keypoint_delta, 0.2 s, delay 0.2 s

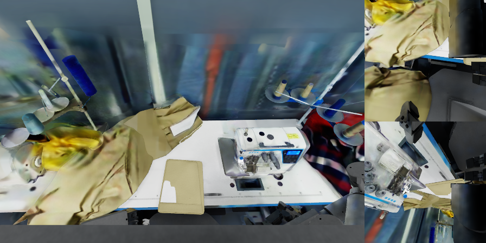R 351 739 174, -24 47 85, 96 25 13, 116, tips -103 -17 160, -176 -141 145, -155 -165 147, -51 -80 42, -35 -101 41. L -232 701 60, -51 85 17, 49 12 86, 139, tips -106 18 159, -183 167 132, -160 190 133, -47 84 40, -29 104 40. Base. Camera 853, 0 76 65, 100 0 0

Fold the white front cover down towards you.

R500500500504501500496499499t500500500m500500500r500500500l500500499 L500500500498499496502500504t500500500m501499500r500500499l500500500 B519505500
